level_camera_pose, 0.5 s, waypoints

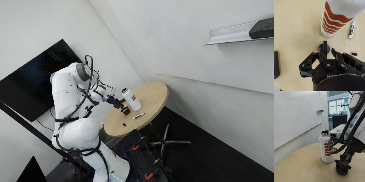R -500 515 1082, 34 94 2, 9 -1 -100, 46. Camera 598, -24 37 90, 84 55 0
R375629521534594502509499400046

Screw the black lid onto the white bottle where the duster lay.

R375635521534594503509500400046
